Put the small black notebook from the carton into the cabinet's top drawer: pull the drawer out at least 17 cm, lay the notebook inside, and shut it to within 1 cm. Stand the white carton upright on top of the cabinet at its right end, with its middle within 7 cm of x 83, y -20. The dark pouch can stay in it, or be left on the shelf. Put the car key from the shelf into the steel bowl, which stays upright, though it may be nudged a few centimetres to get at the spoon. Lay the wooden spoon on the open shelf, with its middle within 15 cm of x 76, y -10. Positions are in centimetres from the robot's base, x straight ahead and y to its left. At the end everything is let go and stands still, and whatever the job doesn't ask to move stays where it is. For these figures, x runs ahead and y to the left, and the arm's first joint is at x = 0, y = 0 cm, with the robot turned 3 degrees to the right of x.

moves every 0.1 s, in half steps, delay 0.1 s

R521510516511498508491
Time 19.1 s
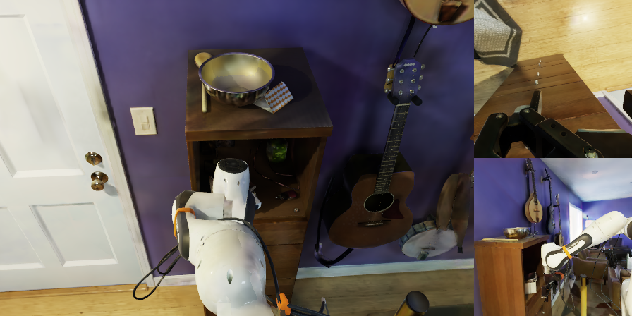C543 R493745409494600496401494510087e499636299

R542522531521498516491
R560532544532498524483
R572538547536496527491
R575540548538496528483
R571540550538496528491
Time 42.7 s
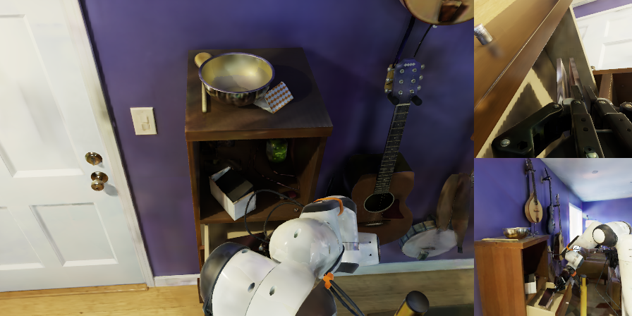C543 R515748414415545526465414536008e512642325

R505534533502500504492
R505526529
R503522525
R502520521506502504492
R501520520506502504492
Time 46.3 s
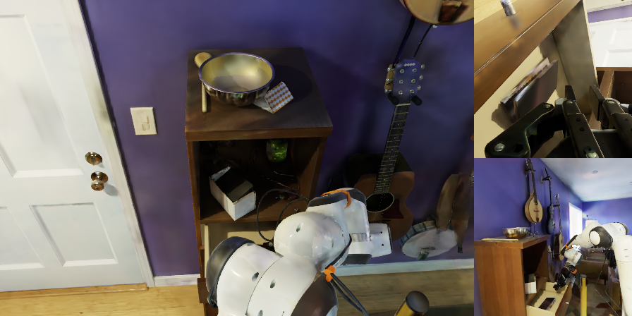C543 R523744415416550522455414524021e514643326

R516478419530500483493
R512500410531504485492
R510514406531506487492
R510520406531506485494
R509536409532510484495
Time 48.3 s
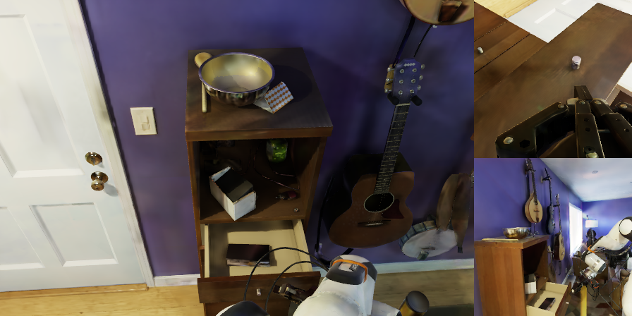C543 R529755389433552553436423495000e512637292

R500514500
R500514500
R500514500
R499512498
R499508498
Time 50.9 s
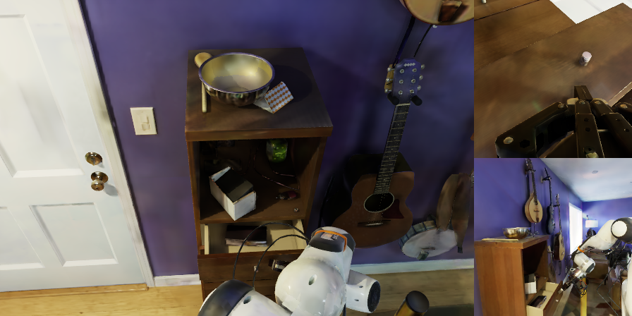C543 R527755412441556558423440480000e512637305

R500514609511490481500
R502514599509490482500
R502514586508490485500
R502514572506492486500
R502514564505494488500
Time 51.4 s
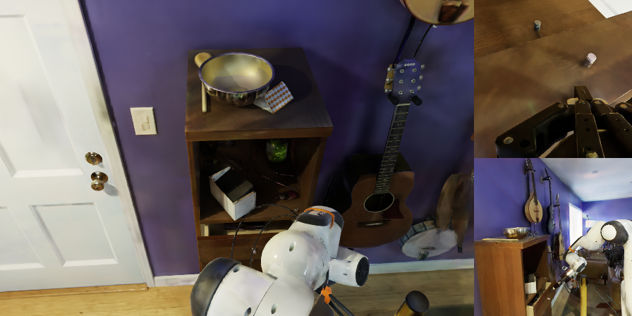C543 R526755427444557559419449472000e510639316

R503512547503496492500
R502512541505494491500
R502512537504494489500
R502512537505494488500
R501512539505494488500
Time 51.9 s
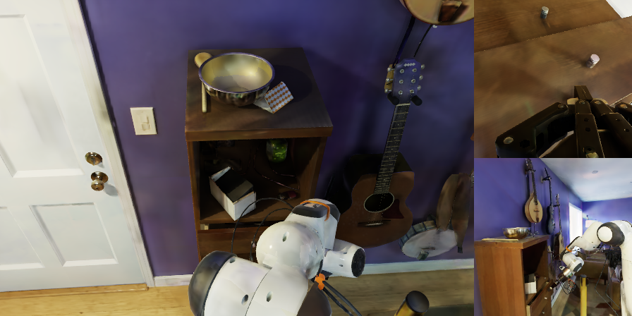C543 R526756432445558560417454469000e509640321

R501512542505494488500
R500512540506494490500
R500512536505496491500
R501512529502496495500
R501512524
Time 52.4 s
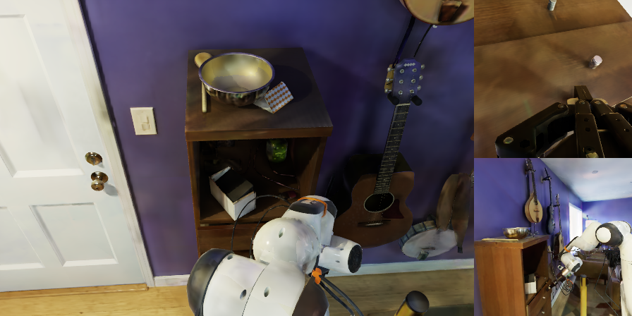C543 R526756435446558561416459466000e508640322

R501510520
R501510520
R500510518
R500510518
R500510513
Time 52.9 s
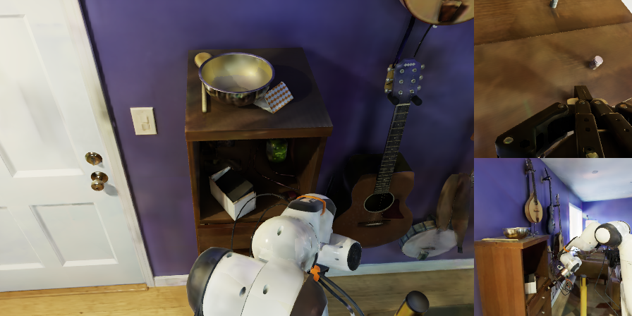C543 R526756437447559561416460465000e508641324

R501508506
R503504501
hold
R500496496
R497494495
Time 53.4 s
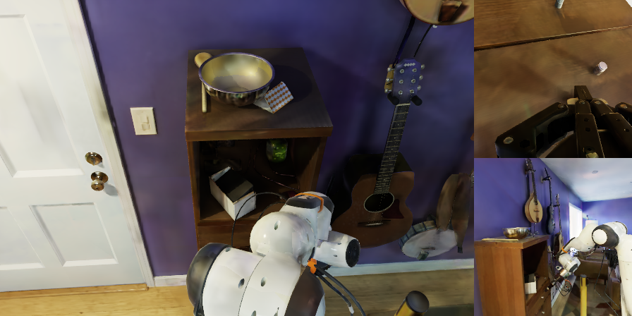C543 R526758439447560560415460465000e508642327

R497494495
R496494495
R496494495
R496494495
R496494495
R497494495
R497496495
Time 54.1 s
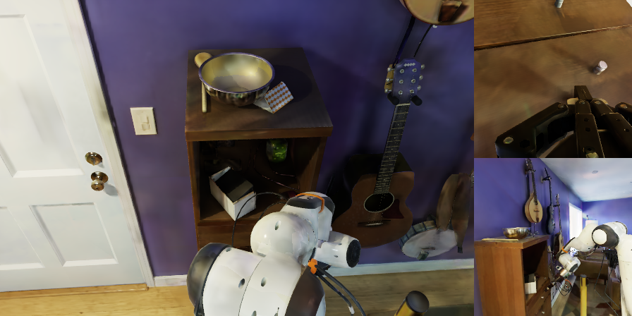C543 R526758439447560560415460465000e508642327

R497496495
R497498495
R497498495
R497500495
R497502495
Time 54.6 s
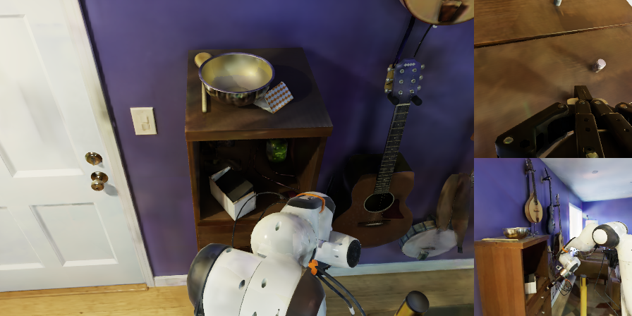C543 R526757439446559560416460464000e508641326

R498502496
hold
hold
hold
R499478476503498496500
R500456453505498496500
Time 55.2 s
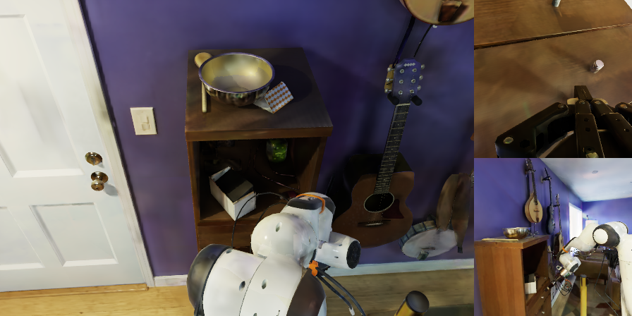C543 R526757438446559560416460464000e508641324

R480414459513492491500
R462380472522488487500
R445358491528486484500
R430354503531484481500
R420364514528488480514
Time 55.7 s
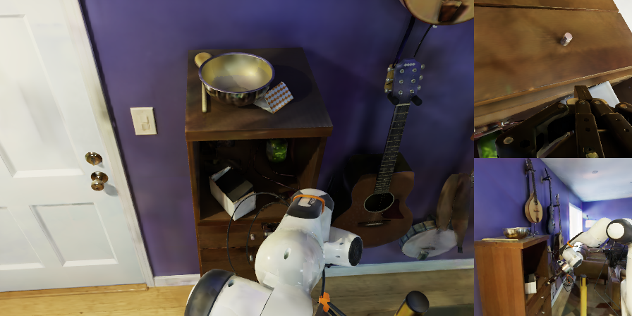C543 R520740435444555562417469453000e509637309

R415374522527492478514
R409394538524496477524
R404410554523496475515
R412448565518498478512
R424480577515500480505
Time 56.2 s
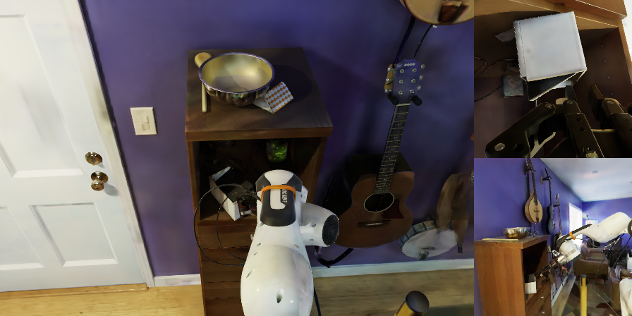C543 R503716440446550568419489443024e508636294

R440504583509502482500
R464514576506504486500
R472522576503504488500
R480522572504504489500
R481520570502506490500
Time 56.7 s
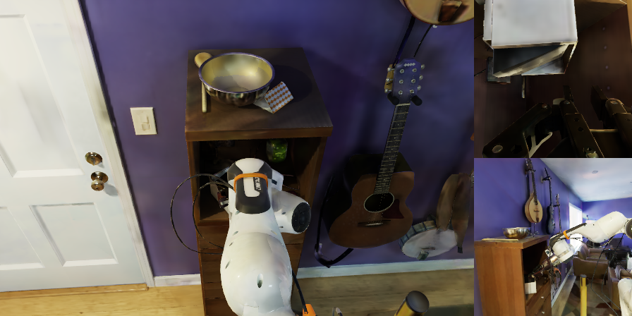C543 R491714448449550570419500441026e506636299

R481520565503506492500
R482518560503506492500
R486516554501504493500
R490514547501504493500
R492512546501504493500
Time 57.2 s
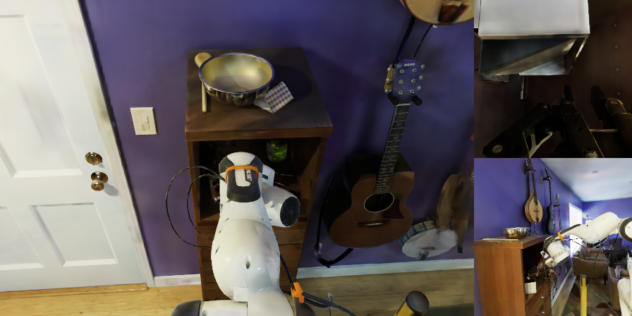C543 R487716454450550571420503441026e503636305

R491512545502506495500
R488514544502506495500
R491514540500506496500
R494512534500506496500
R498510532500506496500
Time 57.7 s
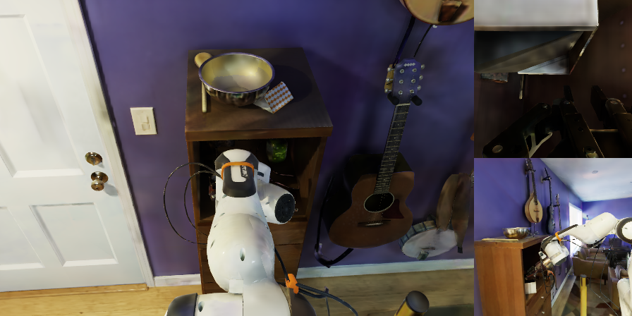C543 R486717457451550571420505441026e502637308

R501508529
R500508527
R500508527
R498508523
R499508516
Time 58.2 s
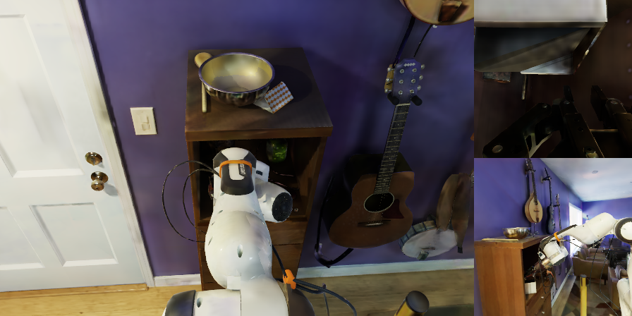C543 R486717459453551572419506442026e502637310

R500506509
R502500504
hold
R501494497
R502496495
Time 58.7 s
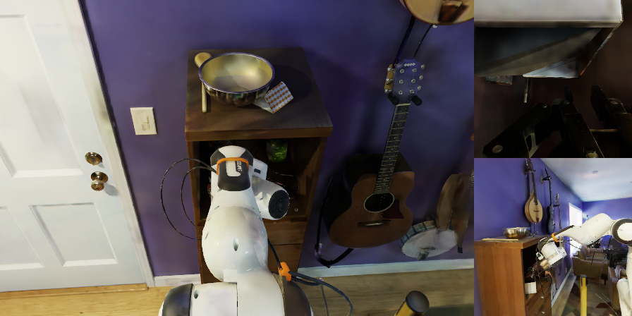C543 R485719461454552572418507443026e501637313

R502498495
R502498495
R502498495
R502498495
R502498495
R502498495
R496512500
R491524504
R487532509500498500500
R486538511
R482540513
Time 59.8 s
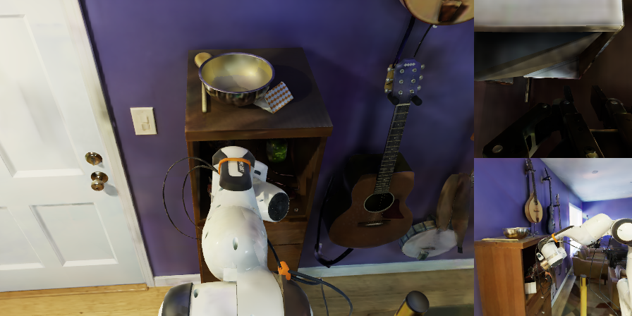C543 R485720462454551573418507444026e501637313

R483532515
R485528514
R487524515
R487524515
R487526515
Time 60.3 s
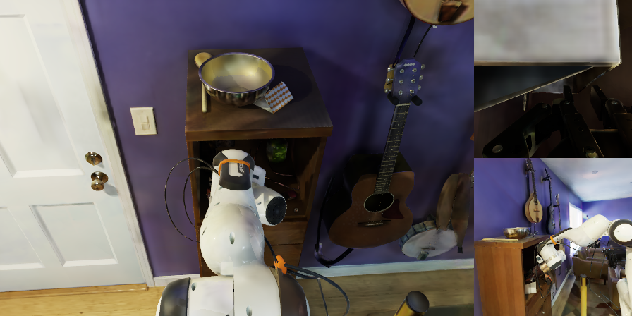C543 R484724462454551573418507443026e500638316

R487520515
R487514515
R487508515
R486508513
R486508513499496503474
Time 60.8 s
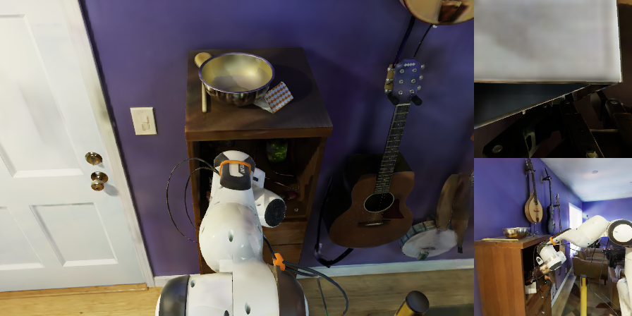C543 R484726462455551573418507444026e499638317

R490508512499496503474
R494506510498496501477
R499502507500498500487
hold
hold
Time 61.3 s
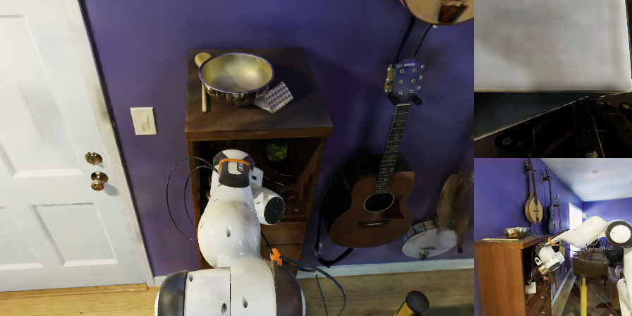C543 R483727464453551572419507442003e499639319

hold
R503500496
R503498496
R503500496
R503500496
R503500496
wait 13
R502474490
R506448484
R520416455498504501497
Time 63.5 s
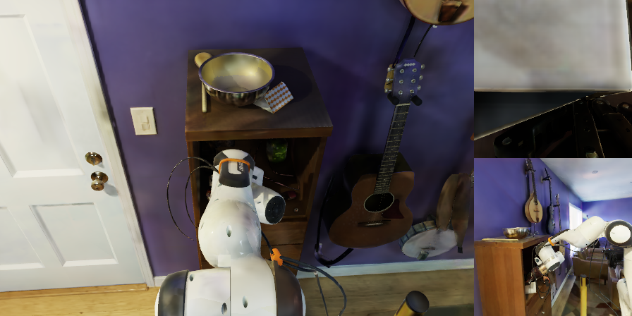C543 R483727464453552571420508441003e499639318

R536388427496508502497
R547374401496512500497
R553370385497514499497
R552370379497516499497
R551374377497516499497
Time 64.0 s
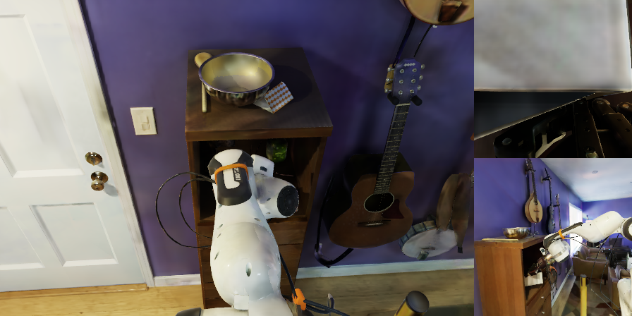C543 R490710451455556570419507442003e504637299

R552374383497516499497
R551374390497514499497
R557370403499518498497
R563366416503522496497
R566360430505526496497
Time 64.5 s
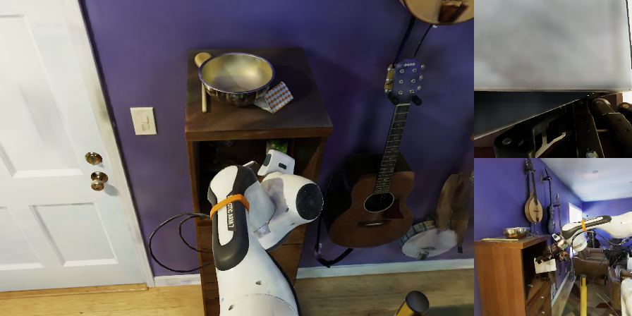C543 R501688431461559571415508448003e503641271

R567358441505526496497
R568356449505526496497
R571350459505526496497
R573344471505526496497
R574340484504526494497
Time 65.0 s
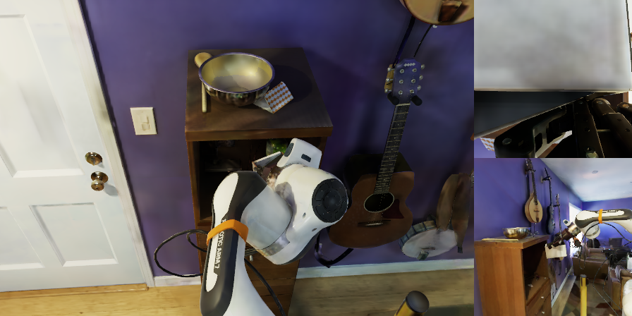C543 R515665418474559577409513460003e495647258

R577340511504524494497
R576340536505522493497
R573350576506516495497e524450600
R551392577504512498497e527454591
R552398602502506499497
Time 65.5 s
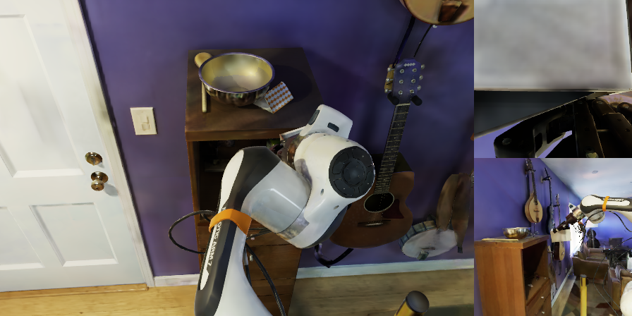C543 R528640416487557581406519472003e491646261

R553400621503504501497
R556388642506502499497
R540408618
R532420616
R526426608504500500497
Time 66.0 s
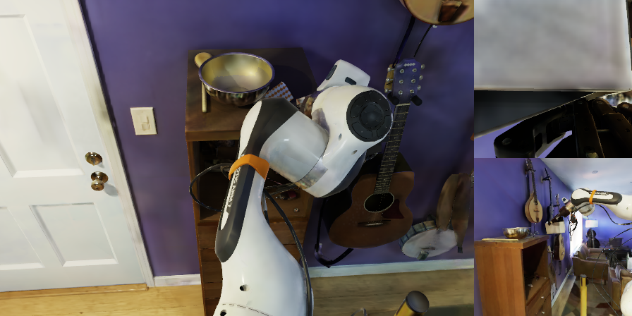C543 R537628431490557582406521474003e496639278

R526422608
R521430592506502499497
R517436599506502499497
R512442607507502501497
R512444616507502501497
